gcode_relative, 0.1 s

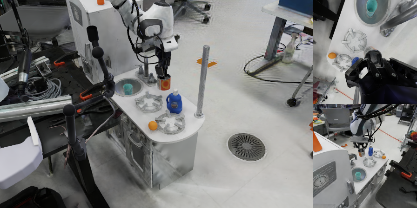R 704 19 122, 2 -2 -100, 80 59 0, 29. Camera 85 -890 865, 41 65 -64, 84 -54 0

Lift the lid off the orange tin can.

G91 G1 X0.1 Y0.2 Z-4.4 A0.1 B0.1 C-0.1 S34.2
